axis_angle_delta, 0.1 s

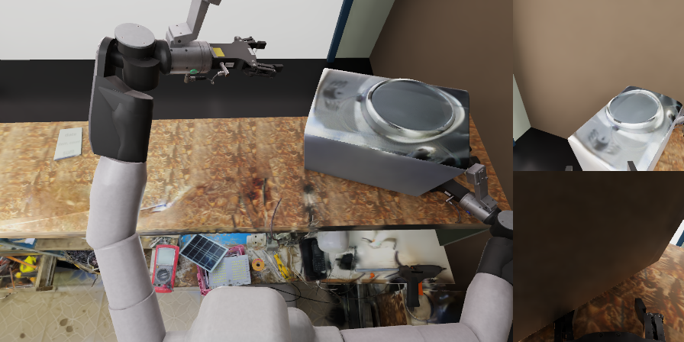R 490 -570 368, 81 48 -34, 53 -84 9, 70. L 562 -40 775, 38 -86 -35, -91 -41 -1, 70. Camera 79 -3 1207, 44 -2 -90, -2 -100 1

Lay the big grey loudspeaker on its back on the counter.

right position: 0.1 -0.9 0.7; rotation: -0.73 0.33 -0.60 1.4
left position: 0.0 0.0 0.0; rotation: 0.90 -0.39 -0.19 0.1; gripper: 7.0
